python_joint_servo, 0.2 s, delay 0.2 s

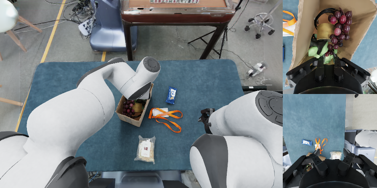R joints 1 -40 0 -153 0 113 44, 333 -249 320, 1 -1 -100, -100 -2 -1, 85. L joints -16 28 -10 -109 25 132 91, 582 26 116, 8 23 -97, -3 97 23, 26. Camera 250 -20 880, 39 1 -92, 3 -100 0
right.servo_j([0.009, -0.706, 0.000, -2.666, -0.006, 1.964, 0.775])
right.gripper.move(0.085)
left.servo_j([-0.277, 0.487, -0.169, -1.894, 0.441, 2.296, 1.597])
left.gripper.move(0.026)

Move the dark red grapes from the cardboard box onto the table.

left.servo_j([-0.283, 0.439, -0.184, -1.878, 0.415, 2.233, 1.613])
left.gripper.move(0.000)
